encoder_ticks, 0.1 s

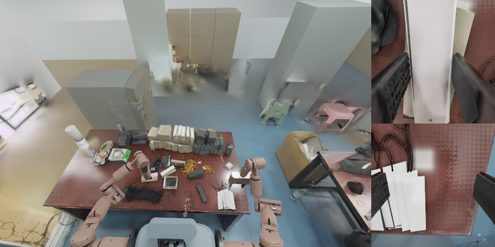R joints -52 66 90 -103 31 139 9, 424 -405 85, 0 2 -100, 0 -100 -2, 82. L joints -139 -79 143 -84 -46 103 23, 513 277 46, 2 -6 -100, -97 -25 0, 38. Camera -55 -57 1249, 70 3 -71, 3 -100 -2
1452,2802,3070,878,2400,3630,2155,82,469,1150,3675,1091,1520,3225,2308,38

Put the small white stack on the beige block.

1452,2802,3070,878,2400,3630,2155,82,455,1149,3670,1085,1509,3242,2301,48
